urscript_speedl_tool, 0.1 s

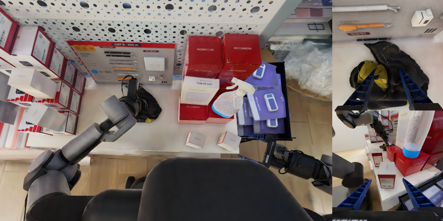R 332 748 60, -85 37 38, 41 0 91, 91. L -143 810 278, 4 86 50, 100 -1 -7, 62. Camera 838, 0 96 28, 100 0 0

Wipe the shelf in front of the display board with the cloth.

speedl(in_tool([0.000, 0.000, 0.000, 0.00, 0.00, 0.00]), a=5) # right
rq_move(22) # right
speedl(in_tool([-0.001, -0.060, -0.001, 0.02, -0.05, -0.03]), a=5) # left
rq_move(110) # left
